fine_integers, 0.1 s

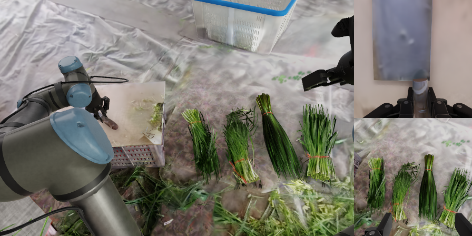R 383 -364 604, 48 -1 -88, -1 -100 1, 88. L 659 369 285, 0 1 -100, 69 -73 -1, 22. Camera 16 8 1046, 60 2 -80, -11 -99 -11
38256,-36392,60364,30319,-104,7740,8760,65908,36894,28468,-29114,-11599,-19,2207

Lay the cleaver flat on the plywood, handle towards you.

38257,-36392,60366,30319,-104,7741,8760,65892,36886,28466,-29137,-11545,-7,36
